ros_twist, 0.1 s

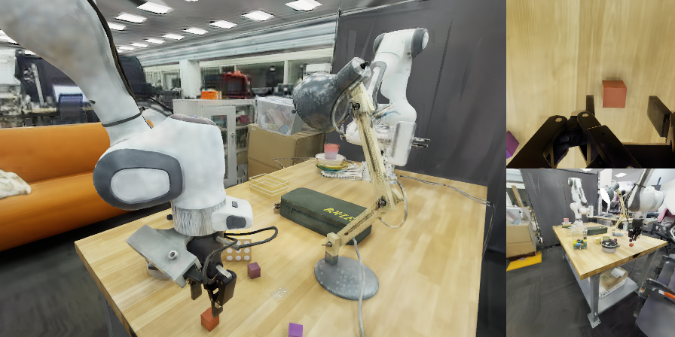R 432 -218 58, 1 0 -100, 18 98 0, 55. Camera 143 -477 440, 84 46 -29, 49 -87 1

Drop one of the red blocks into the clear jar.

twist: {linear: {x: 0.000, y: 0.000, z: -0.057}, angular: {x: 0.00, y: 0.00, z: 0.00}}
gripper: {position: 0.055}
